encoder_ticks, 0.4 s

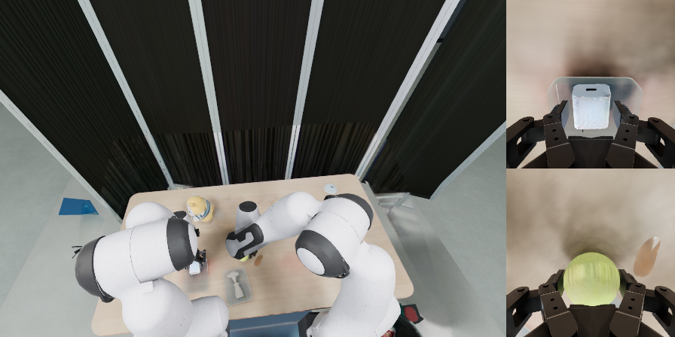R joints 28 18 16 -140 15 153 11, 313 94 38, -19 9 -98, -43 -90 0, 60. L joints 15 2 0 -166 4 153 -41, 263 323 33, -26 -3 -97, 13 -99 0, 53. Camera -82 46 1112, 65 -1 -76, -2 -100 -1
2371,2258,2226,455,2215,3788,2170,60,2215,2067,2050,156,2096,3789,1577,53

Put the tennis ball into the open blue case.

2399,2238,2243,484,2191,3735,2180,21,2225,1984,2061,172,2098,3697,1600,53
